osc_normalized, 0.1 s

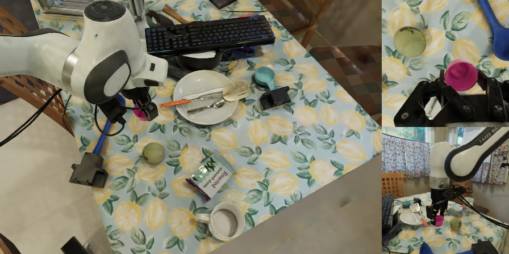R 649 168 94, 2 -1 -100, 15 99 -1, 58. Camera 462 -176 717, 34 29 -89, 66 -75 0

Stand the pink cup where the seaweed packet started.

[0.003, 0.003, -0.051, 0.000, 0.000, 0.000, 0.57]
